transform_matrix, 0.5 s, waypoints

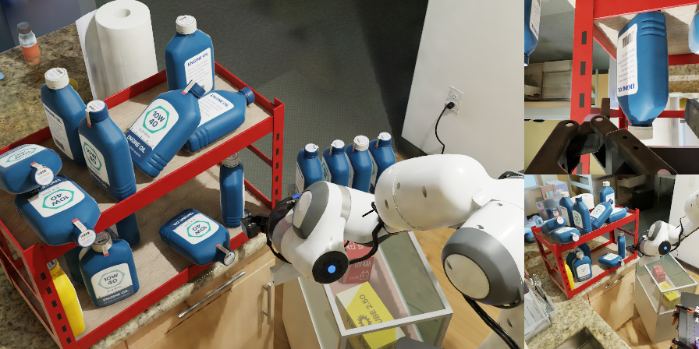R 538 -309 188, 61 -64 -46, 72 69 0, 71. Camera 198 617 1315, 24 -65 -72, -94 -35 0
matrix: -0.320 0.722 0.613 0.538 0.336 0.692 -0.639 -0.309 -0.885 0.001 -0.465 0.188; gripper: 0.071

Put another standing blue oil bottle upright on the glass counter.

matrix: -0.320 0.460 0.828 0.680 0.171 0.888 -0.427 -0.151 -0.932 0.005 -0.363 0.225; gripper: 0.070
